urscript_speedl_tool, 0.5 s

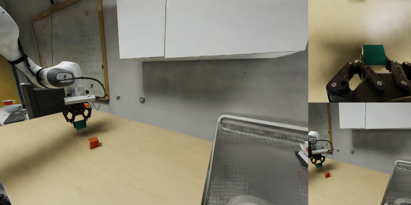R -426 302 634, 4 100 -5, -76 0 -66, 50. Camera 365, 0 24 97, 100 -2 0

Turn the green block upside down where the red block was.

speedl(in_tool([-0.031, 0.070, 0.000, 0.00, 0.73, 0.02]), a=5)
rq_move(228)
